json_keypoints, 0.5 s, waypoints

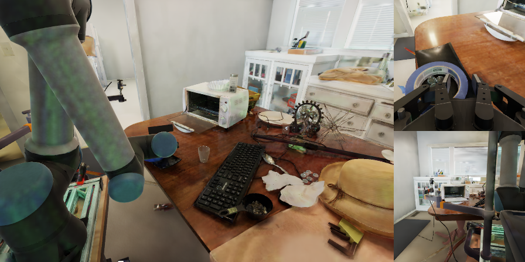R 339 310 54, 6 83 -55, 100 -7 0, 38. Camera 259 -392 489, 30 84 -46, 94 -34 -1
{"arm": {"points": [332.3, 210.5, 119.9, 310.4, 312.4, 53.7, 368.5, 308.1, 53.5]}}

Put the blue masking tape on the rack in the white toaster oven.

{"arm": {"points": [335.6, 218.9, 104.5, 313.8, 320.9, 38.5, 372.0, 316.7, 38.5]}}
